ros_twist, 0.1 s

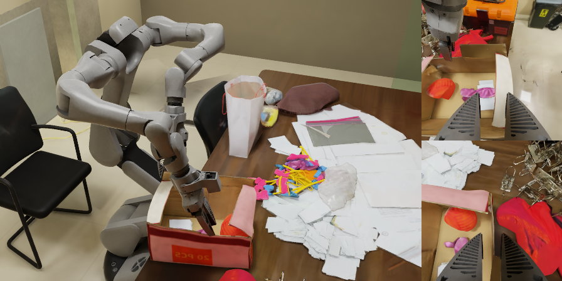R 530 -446 189, 36 9 -93, 25 -97 0, 39. L 332 -320 259, 12 -50 -86, -97 -25 1, 56. Camera 902 -1456 1265, -29 77 -56, 94 35 0

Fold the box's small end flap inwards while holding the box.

right_twist: {linear: {x: -0.022, y: -0.005, z: 0.054}, angular: {x: 0.00, y: 0.00, z: 0.00}}
right_gripper: {position: 0.040}
left_twist: {linear: {x: 0.000, y: 0.000, z: 0.000}, angular: {x: 0.00, y: 0.00, z: 0.00}}
left_gripper: {position: 0.056}
